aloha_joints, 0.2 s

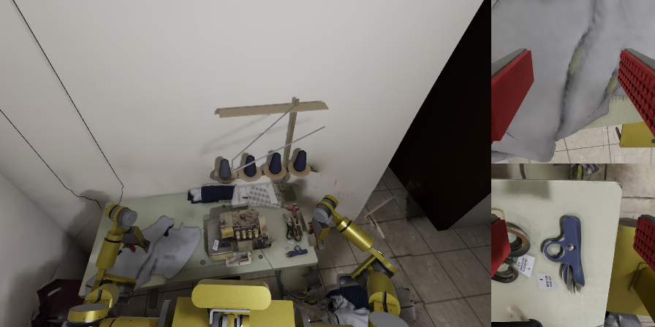R joints -45 67 -141 94 49 -106 -51, 495 -368 115, 0 0 -100, -98 -20 0, 79. L joints -116 -72 101 -108 -28 128 -21, 422 516 110, -1 0 -100, 0 -100 0, 57. Camera -104 -35 1294, 70 2 -72, 3 -100 0
[-2.018, -1.249, 1.764, -1.889, -0.492, 2.241, -0.359, 0.68, -0.779, 1.171, -2.464, 1.637, 0.853, -1.850, -0.889, 0.95]

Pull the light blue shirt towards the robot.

[-2.040, -1.251, 1.764, -1.912, -0.498, 2.276, -0.371, 0.84, -0.782, 1.174, -2.468, 1.632, 0.851, -1.851, -0.885, 0.96]
